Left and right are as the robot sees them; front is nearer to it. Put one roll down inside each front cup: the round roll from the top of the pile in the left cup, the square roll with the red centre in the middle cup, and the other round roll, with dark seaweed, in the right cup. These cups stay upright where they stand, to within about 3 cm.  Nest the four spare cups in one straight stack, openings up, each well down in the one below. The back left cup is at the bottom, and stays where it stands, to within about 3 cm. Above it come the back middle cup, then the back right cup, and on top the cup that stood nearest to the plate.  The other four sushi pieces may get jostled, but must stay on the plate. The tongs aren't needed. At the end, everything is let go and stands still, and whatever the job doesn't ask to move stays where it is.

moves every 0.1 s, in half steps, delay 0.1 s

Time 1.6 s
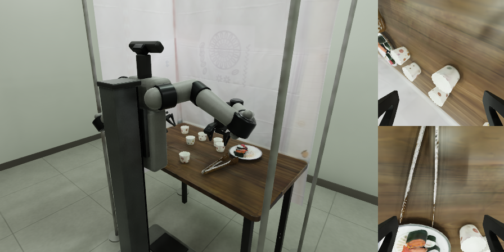C520 R535626520498600502424497565089e543569434 L472628578566573481442565549089e381602540

L576508552491506504500e548462600
L575494561493504509490e549438608
L565490567496504517490
L564482570499500524495
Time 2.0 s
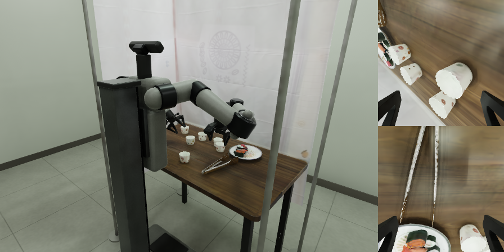C520 R535626520498600502424497565089e543569434 L487632585561574471440567545082e392596557

L567478568498496529500
L569476561502488532500
L569476557507482534500
L564482542511480534500
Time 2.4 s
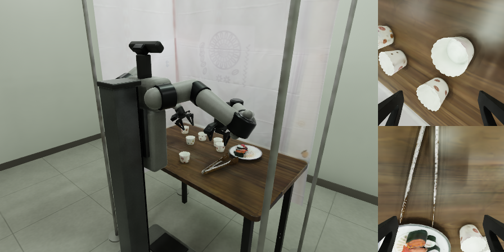C520 R535626520498600502424497565089e543569434 L499632597544586472424552539079e407583573

L558488533512478532500
L552496523514476529500
L548504518517476528500
L544510513524476527500
